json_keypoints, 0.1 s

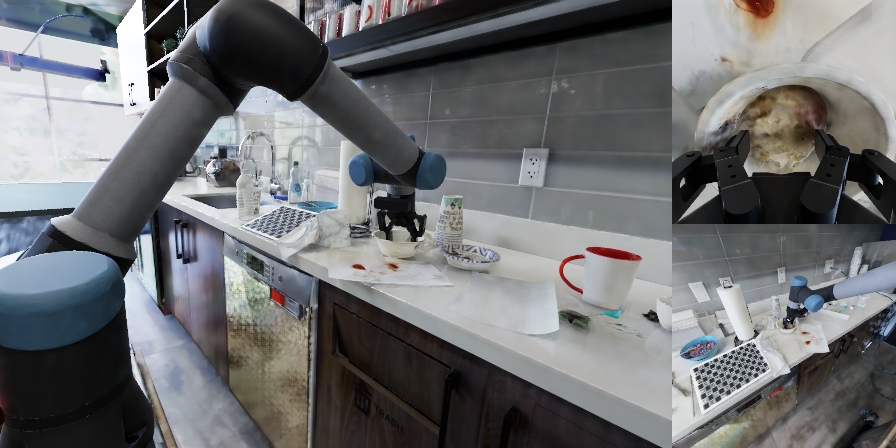R 749 144 39, 24 8 -97, -35 94 0, 60. Camera 18 -437 287, 62 75 -22, 77 -63 4
{"arm": {"points": [721.2, 134.1, 154.9, 763.4, 106.6, 38.8, 735.6, 181.9, 38.6]}}

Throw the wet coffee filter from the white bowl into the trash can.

{"arm": {"points": [723.2, 133.7, 144.2, 763.8, 108.0, 27.9, 737.5, 179.5, 27.8]}}
